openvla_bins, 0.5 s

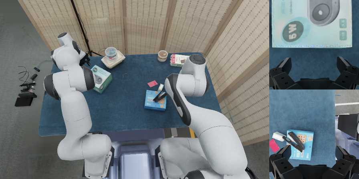R 263 26 962, -1 47 88, -4 88 -47, 85. L -394 -164 1278, 22 57 79, -53 75 -40, 85. Camera 1168, 1 -46 -89

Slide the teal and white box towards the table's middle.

128 128 128 128 128 128 255 145 153 151 127 130 130 255
